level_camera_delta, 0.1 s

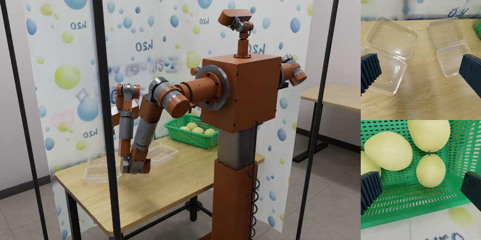R 98 646 1874, -14 98 10, -75 -17 64, 88. L -280 551 1397, -11 81 57, 86 -21 47, 88. Camera 802, 0 34 94, 100 0 0

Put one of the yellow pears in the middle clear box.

R496520521503498497500
